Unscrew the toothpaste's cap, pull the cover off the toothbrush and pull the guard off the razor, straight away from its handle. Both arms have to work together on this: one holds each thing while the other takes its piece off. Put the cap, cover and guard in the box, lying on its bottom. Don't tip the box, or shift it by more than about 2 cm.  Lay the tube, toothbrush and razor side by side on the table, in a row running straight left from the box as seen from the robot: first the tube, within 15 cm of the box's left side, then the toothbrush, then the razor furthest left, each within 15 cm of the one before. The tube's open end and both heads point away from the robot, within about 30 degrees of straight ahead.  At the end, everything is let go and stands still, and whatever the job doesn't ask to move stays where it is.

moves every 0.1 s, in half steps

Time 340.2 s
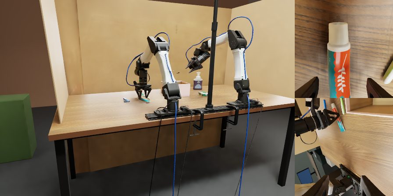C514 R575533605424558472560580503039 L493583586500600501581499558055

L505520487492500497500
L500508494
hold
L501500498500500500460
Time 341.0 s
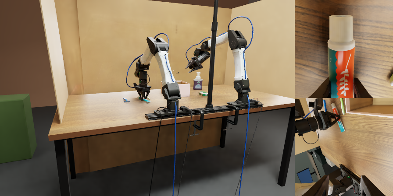C514 R575533605424558472560580503039 L494585585501600499581500559025

L500500500500500500475
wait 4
L500478500
L500458500
L499430504
L493402514508500503490
L485406531514500507490
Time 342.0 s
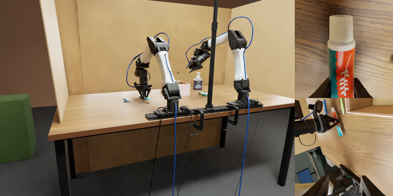C514 R575533605424558472560580503039 L495580581504600492581501558025

L483422536521546507490
L486444529517594506490
L490456522514632503490
L490458522514652503490
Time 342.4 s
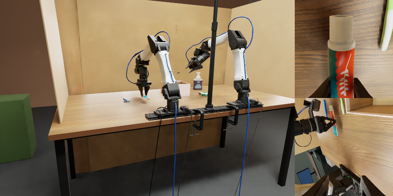C514 R575533605424558472560580503039 L495577583503600494598498521025

L507450523518628498490
L523444525522596493490
L541438529524572485490
L554434533528560480490
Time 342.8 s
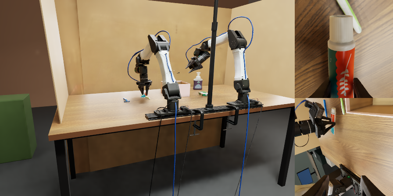C514 R575533605424558472560580503039 L497575582507600496596492473025

L562434534529554478490
L566434536531552477490
R487502495 L570434535534550476490
R475506492 L571434533536550476490
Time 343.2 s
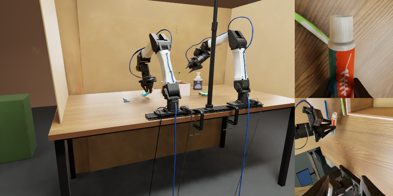C514 R574533606423558473559581504039 L505571584519598502585484450025

R460512482 L572436529536550476490
R447516471495500496500 L577440522534550476490
R440516465494500494500 L580444519534548474490
R442518465492504493500 L581444515534548474490
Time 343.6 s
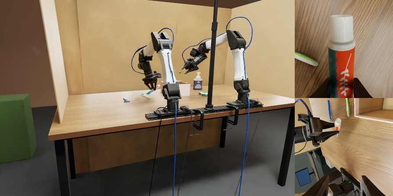C514 R565535604422557473557582507039 L513567586531595508570483431025

R443520468492506493500 L581444515536546474490
R447522469493506491500 L579442517538544477490
R464516477493506491500 L563448513532534481490
R469516481493506491500 L557450513529530483490
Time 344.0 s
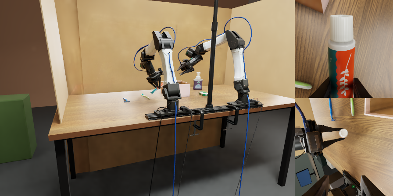C514 R558537600422556473557582506039 L521563587541590512555486417025

R471516486494506492500 L553454512527526484490
R470516483496504492500 L551454511527526484490
R472514484496502492500 L549456511526522486490
R481512487496502494500 L538458511523516489490
